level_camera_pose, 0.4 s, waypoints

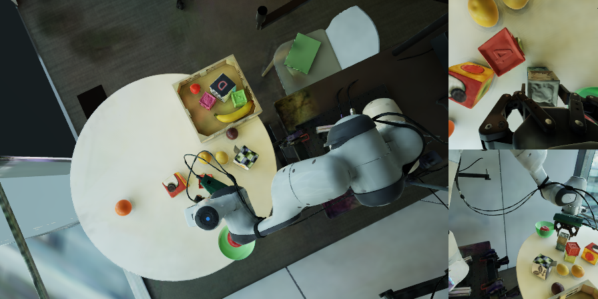R -49 1154 -150, 1 100 0, 88 0 -47, 65. Camera 1250, 0 100 6, 100 0 0
R488789213501600500588500453065

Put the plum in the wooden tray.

R491777218500600500591500458078
